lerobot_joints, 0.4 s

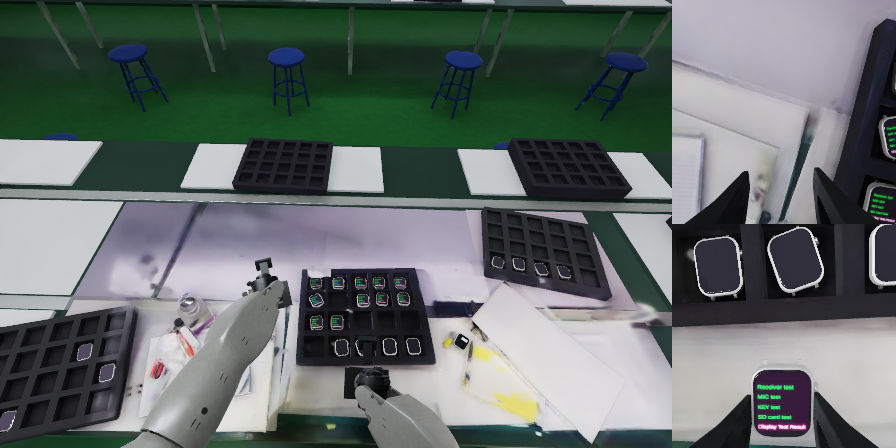R joints 8 -12 38 90 -56 -37 -51, 374 -13 68, 34 3 -94, -5 -100 -4, 37. L joints 9 21 -27 -77 70 41 -49, 574 232 107, 35 10 -93, 27 -96 0, 39. Torso joints -37. Base. Camera 157 62 976, 62 -1 -78, -1 -100 1
{"right_j1.pos": 8.3, "right_j2.pos": -11.9, "right_j3.pos": 37.5, "right_j4.pos": 90.3, "right_j5.pos": -55.6, "right_j6.pos": -37.2, "right_j7.pos": -51.3, "right_grip.pos": 41, "left_j1.pos": 9.4, "left_j2.pos": 21.4, "left_j3.pos": -26.7, "left_j4.pos": -77.3, "left_j5.pos": 69.7, "left_j6.pos": 41.3, "left_j7.pos": -49.0, "left_grip.pos": 43, "t1.pos": -36.6, "forward.pos": 0.0, "left.pos": 0.0, "turn_left.pos": 0.0}

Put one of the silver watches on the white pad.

{"right_j1.pos": 8.5, "right_j2.pos": -11.9, "right_j3.pos": 37.8, "right_j4.pos": 90.5, "right_j5.pos": -55.9, "right_j6.pos": -37.2, "right_j7.pos": -51.8, "right_grip.pos": 29, "left_j1.pos": 9.4, "left_j2.pos": 21.4, "left_j3.pos": -26.7, "left_j4.pos": -77.3, "left_j5.pos": 69.7, "left_j6.pos": 41.3, "left_j7.pos": -49.0, "left_grip.pos": 45, "t1.pos": -36.6, "forward.pos": 0.0, "left.pos": -0.1, "turn_left.pos": 0.0}
